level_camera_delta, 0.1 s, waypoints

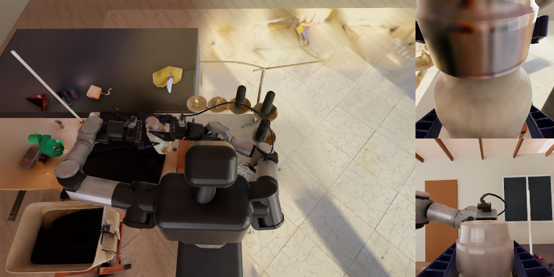R -264 851 510, -91 -42 -2, -2 0 100, 63. L -254 943 510, 97 24 4, 4 0 -100, 90. Camera 1278, -1 89 46, 100 2 0

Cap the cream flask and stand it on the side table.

R501509501500501500459 L500500500500498500459
